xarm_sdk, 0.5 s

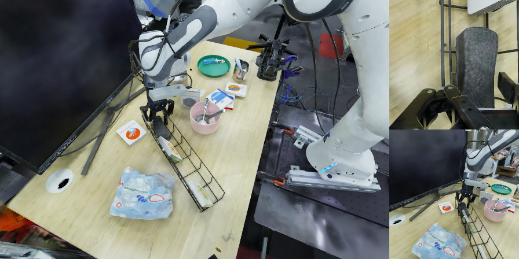R 642 110 39, -17 39 -91, 54 81 25, 54. Camera 320 497 684, 23 -53 -82, -92 -39 0
arm.set_servo_cartesian([642.0, 109.6, 38.6, 164.6, -20.1, 151.8])
arm.set_gripper_position(524)

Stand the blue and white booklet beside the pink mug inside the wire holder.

arm.set_servo_cartesian([634.1, 97.9, 112.7, 164.8, -20.0, 152.6])
arm.set_gripper_position(529)
